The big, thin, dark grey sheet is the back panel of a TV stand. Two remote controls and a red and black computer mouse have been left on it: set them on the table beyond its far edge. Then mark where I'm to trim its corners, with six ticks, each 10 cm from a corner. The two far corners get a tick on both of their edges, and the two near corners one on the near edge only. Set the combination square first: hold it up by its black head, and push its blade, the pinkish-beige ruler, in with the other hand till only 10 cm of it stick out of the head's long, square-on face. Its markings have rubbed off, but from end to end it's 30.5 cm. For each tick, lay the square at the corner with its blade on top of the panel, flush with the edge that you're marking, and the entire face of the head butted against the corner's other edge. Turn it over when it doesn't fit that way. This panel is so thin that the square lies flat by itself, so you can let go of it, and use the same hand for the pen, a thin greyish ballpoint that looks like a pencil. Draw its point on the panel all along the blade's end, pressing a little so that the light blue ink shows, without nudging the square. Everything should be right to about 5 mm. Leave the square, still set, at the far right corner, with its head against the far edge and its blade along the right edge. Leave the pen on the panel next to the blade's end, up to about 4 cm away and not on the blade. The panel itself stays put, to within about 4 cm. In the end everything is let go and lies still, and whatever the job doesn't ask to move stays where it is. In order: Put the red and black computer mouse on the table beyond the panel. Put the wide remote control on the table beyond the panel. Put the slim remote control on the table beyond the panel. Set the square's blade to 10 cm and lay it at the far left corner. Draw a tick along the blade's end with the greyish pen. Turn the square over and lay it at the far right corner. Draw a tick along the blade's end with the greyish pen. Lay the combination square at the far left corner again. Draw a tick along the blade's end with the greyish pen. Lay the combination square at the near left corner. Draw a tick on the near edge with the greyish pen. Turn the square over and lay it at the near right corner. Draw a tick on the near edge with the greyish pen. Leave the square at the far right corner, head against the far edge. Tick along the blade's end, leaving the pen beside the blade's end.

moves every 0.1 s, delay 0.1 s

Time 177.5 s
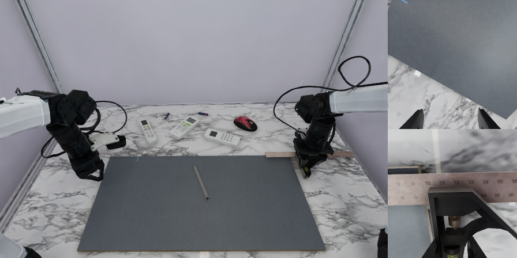C541 R592657383501600500600499497028 L431634359515598510554501416055

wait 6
R499503499
R498505499
R497507499
R496510499
R495511498
R495513497
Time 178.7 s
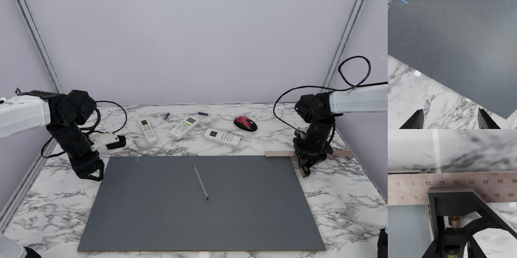C541 R592657384500600501600500497028 L431634359515598510554501416055

R496514496
R497514495497500499490
R498512494496500499490
R499511493497500499490
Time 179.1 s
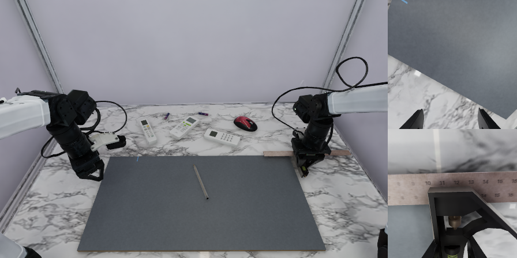C541 R591658384500600502600500498028 L431634359515598510554501416055

R499510494497501499490
R499509494497501499490
R499509494497501499490
R500507494497500499490
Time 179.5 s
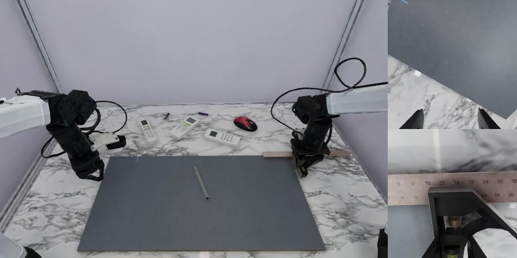C541 R590659384500600501600500498028 L431634359515598510554501416055

R501505495
R502502496
R502502496
R502501496
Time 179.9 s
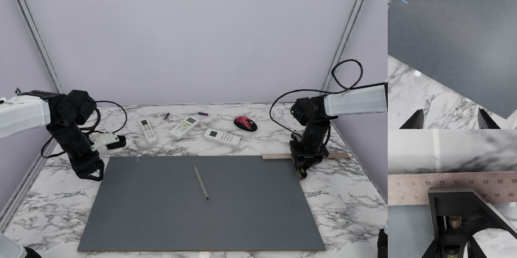C541 R590660383501600500600499498028 L431634359515598510554501416055

R501500497
hold
hold
hold
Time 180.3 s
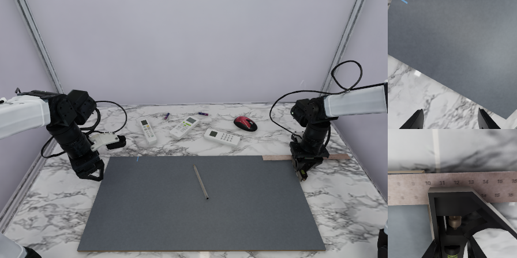C541 R590661383501600499600499498028 L431634359515598510554501416055

hold
R500499500
R499499500
R497498500
R494498500
R493498500
R493498500
R493498501
R494498501
R495498501
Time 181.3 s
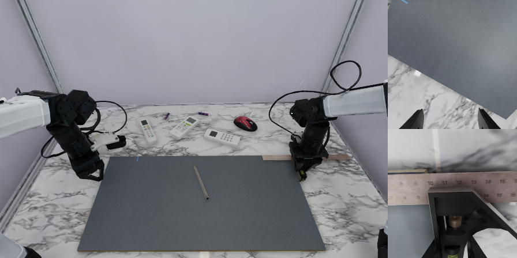C541 R590661382501600499600499497028 L431634359515598510554501416055

R496498501
R496498502
R496498502
R497498502
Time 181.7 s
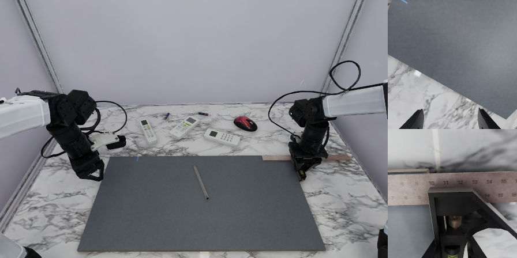C541 R589661382501600499600499497028 L431634359515598510554501416055

R499498502
R499498502
R499498502
R499499502
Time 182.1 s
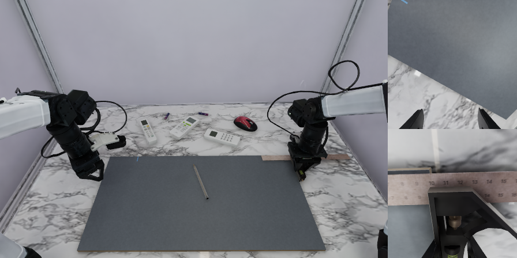C541 R589660382502600499600498497028 L431634359515598510554501416055

R499499502
R499500502
R499500502
R499500502
R499500502
R499500502
R499500502501500501531
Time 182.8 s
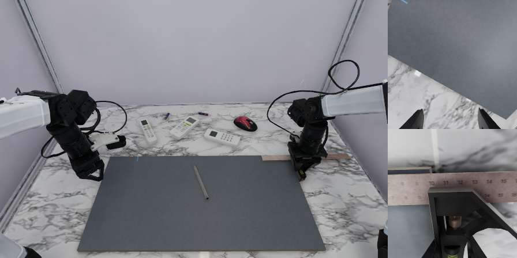C541 R589660382502600499600498498028 L431634359515598510554501416055

R499500502501500501531
R496489502502500501528
R496482496502501500500
R480471495508499501482
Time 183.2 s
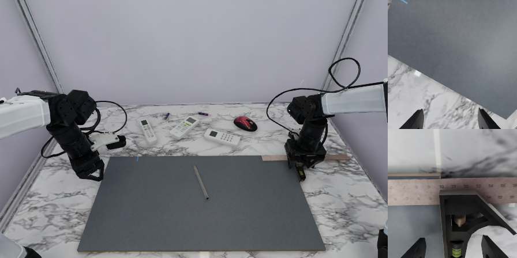C541 R587658385500600502600500499057 L431634359515598510554501416055

R464462491513497502482
R456473486514497502489
R456489486513499501500
R464507487511502500500
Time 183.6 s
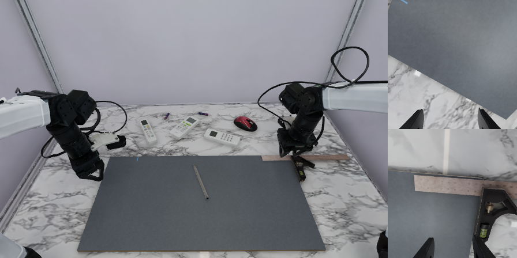C541 R571643385492598521599506510040 L431634359515598510554501416055

R480518488506505498500
R480517490508505498500
R477512494511505499500
R470511494513504499500
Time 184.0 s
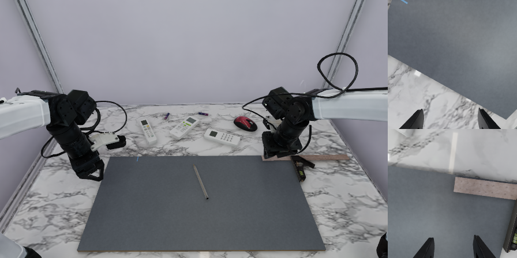C541 R561645384490596528599506513040 L431634359515598510554501416055

R476510494511504499500
R477510496512504500500
R478512497512505499500
R473513496514504499500
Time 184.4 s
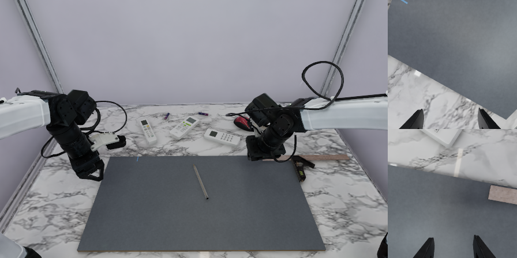C541 R548644382486591539598507518040 L431634359515598510554501416055

R478514496511504499500
R478517497512504499500
R480522500512505498500
R475525499513504497500
